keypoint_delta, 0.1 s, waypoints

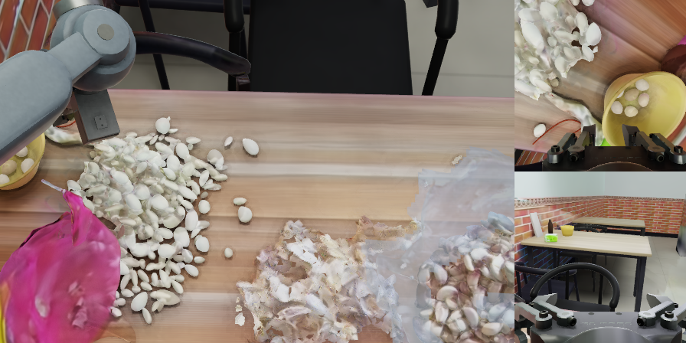R 412 636 265, -15 24 96, 99 -2 16, 103. L -328 838 523, -48 86 19, -81 -34 -47, 33. Camera 945, 0 88 47, 100 0 0

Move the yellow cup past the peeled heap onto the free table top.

L500498501504502504497498501
